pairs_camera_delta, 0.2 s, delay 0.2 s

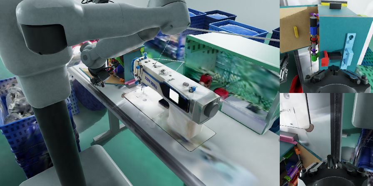R -200 -43 1113, -5 33 94, -75 61 -25, 14. L -125 -336 1185, 42 87 24, 75 -48 46, 0. Camera 711, 0 -82 -58

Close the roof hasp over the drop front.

R: position x=+17 y=-39 z=-12 rotation rx=+0.1 ry=+0.0 rz=-0.1 grip=-7 | L: position x=+0 y=+0 z=+0
